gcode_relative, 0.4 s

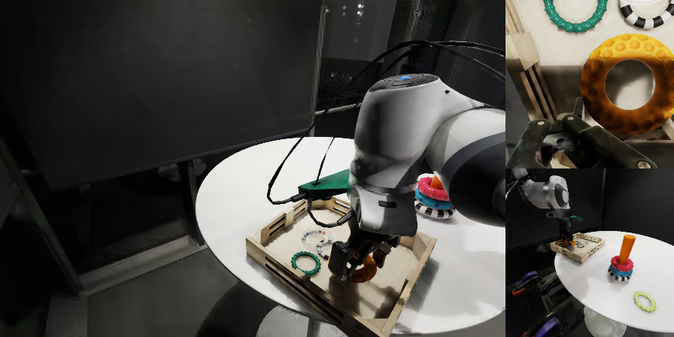R 458 240 48, -1 -1 -100, -4 -100 1, 83. Camera 283 556 444, 77 -42 -47, -50 -87 -4

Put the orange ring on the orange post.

G91 G1 X6.2 Y0.7 Z33.3 A0.1 B-14.0 C0.1 S64.9
